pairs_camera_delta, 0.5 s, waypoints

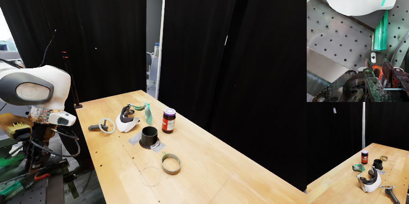R -414 223 426, -28 96 0, -88 -26 40, 24. Camera 480, 4 -89 -46

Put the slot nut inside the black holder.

position x=-19 y=+58 z=+12 rotation rx=-0.1 ry=+1.2 rz=-0.6 grip=-1
